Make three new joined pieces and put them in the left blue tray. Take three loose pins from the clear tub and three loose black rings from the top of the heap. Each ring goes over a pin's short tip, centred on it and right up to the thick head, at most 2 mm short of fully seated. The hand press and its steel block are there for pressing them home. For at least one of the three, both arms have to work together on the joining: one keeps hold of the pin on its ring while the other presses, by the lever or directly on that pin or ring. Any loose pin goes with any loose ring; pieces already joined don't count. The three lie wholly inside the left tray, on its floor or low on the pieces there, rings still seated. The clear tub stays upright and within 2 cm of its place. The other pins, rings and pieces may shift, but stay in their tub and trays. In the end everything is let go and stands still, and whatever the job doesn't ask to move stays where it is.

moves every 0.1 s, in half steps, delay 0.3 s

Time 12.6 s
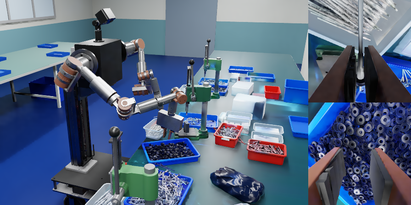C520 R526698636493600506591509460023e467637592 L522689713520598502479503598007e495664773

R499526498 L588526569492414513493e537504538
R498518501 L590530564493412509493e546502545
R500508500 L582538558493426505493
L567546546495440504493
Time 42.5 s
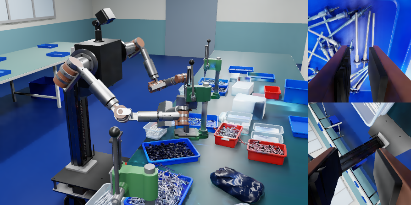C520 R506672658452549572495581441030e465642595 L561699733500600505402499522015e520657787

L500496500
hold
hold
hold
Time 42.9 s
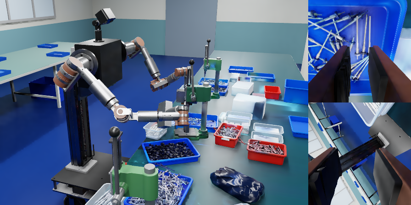C520 R506672658452549572495581441030e465642595 L561690732500600504402500521015e524653787

hold
hold
hold
hold
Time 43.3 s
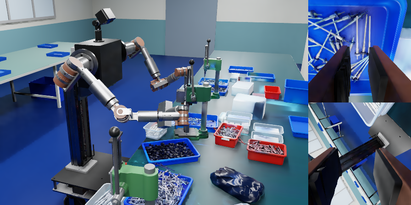C520 R506672658452549572495581441030e465642595 L561690732500600504402499521015e524653787

hold
hold
hold
hold
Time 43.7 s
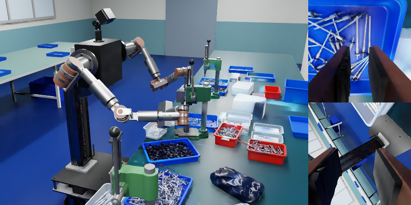C520 R506672658452549572495581441030e465642595 L561690732500600504402499521015e524653787

hold
hold
hold
hold
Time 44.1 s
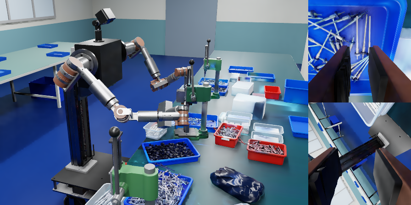C520 R506672658452549572495581441030e465642595 L561690732500600504402500521015e524653787

done
